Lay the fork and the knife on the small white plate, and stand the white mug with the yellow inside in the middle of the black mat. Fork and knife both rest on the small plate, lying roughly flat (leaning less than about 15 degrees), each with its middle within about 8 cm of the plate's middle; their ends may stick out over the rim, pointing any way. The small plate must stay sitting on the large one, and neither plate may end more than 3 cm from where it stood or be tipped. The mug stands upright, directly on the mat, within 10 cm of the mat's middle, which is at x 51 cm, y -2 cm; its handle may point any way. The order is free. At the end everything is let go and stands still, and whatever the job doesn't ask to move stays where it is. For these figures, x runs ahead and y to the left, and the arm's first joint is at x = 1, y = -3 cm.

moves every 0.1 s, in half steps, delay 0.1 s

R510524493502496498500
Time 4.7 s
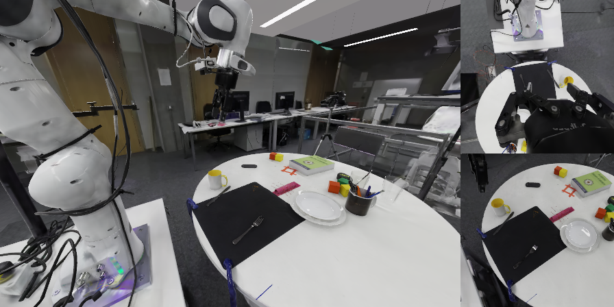C521 R488524394473596494463495593087e404458339

R517548485502494496500
R527574476504490494490
R530590468502488492490
R530592464502486492493
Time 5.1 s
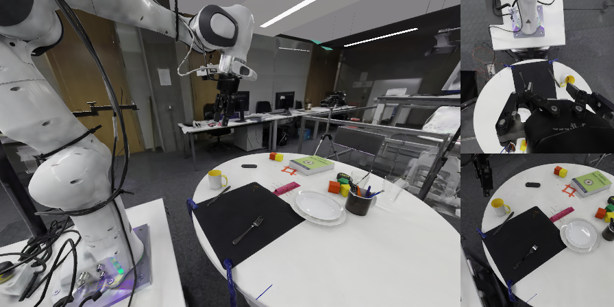C521 R492533392475597495460495592077e404458339

R530592462503486490493
R530592462503486490493
R530590460503486490493
R530592460503484490494
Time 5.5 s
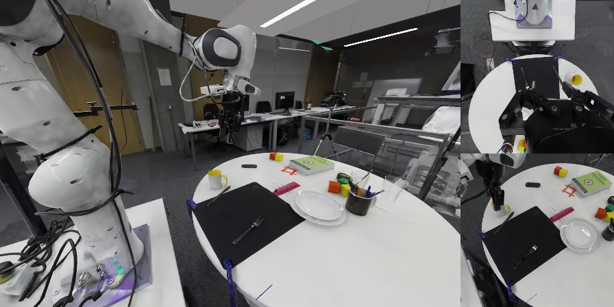C521 R496545389479598495455495589070e405458339

R530592460503484490494
R530592460503484490495
R530592460503486490493
R532592460503486488493
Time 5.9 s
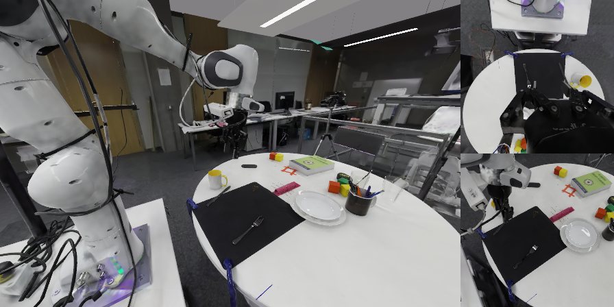C521 R501558385484599496449495586063e407458339

R532590460501484488493
R530590460501484490494
R530590462501484490494
R532590462503484490495
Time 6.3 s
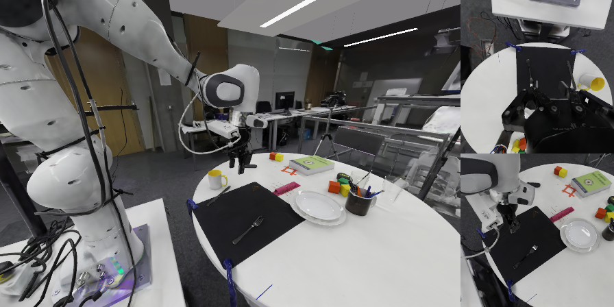C521 R506574380490599497443497582050e412458341

R532592460503484490493
R532592460501486490493
R532590460501486490493
R530592464502486492494
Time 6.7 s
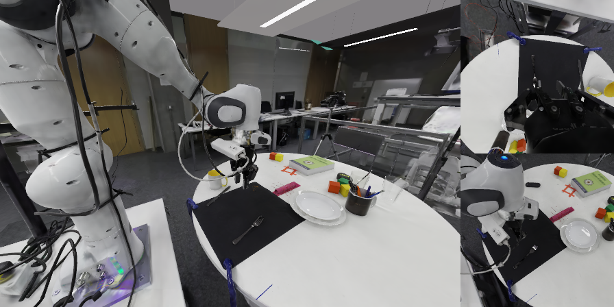C521 R511585377494600498439498579043e418459343

R528592466502484492494
R526592468504484492500
R522590473504488492500
R517580477504492494500
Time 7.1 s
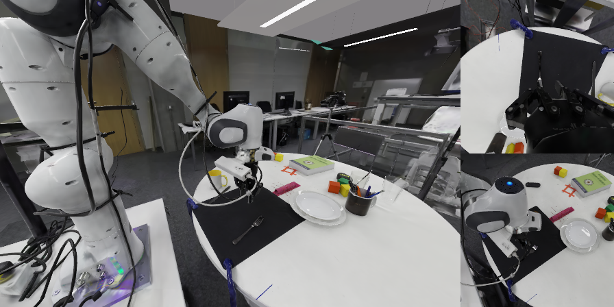C521 R515599373498600499433500575037e427461347

R511568483502494496500
R509554487502494498500
R507542490
R506532492
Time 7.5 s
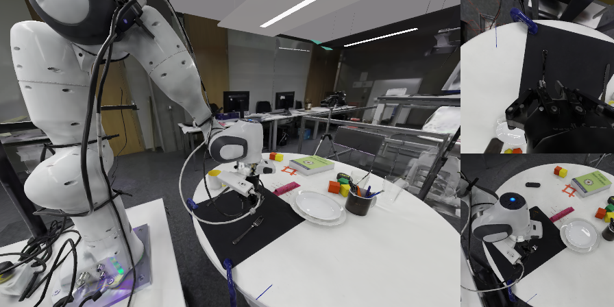C521 R516609371499600498432501573037e434464350

R506526492
R506522494
R506520494
R506520494
